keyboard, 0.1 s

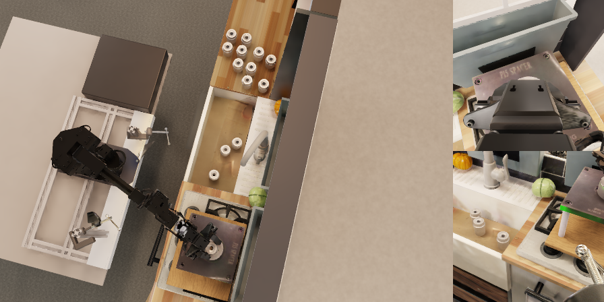R -43 1066 -28, 54 73 -41, -61 1 -79, 34. Camera 1241, 0 98 21, 100 0 0

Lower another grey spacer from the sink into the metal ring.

> r2 x34
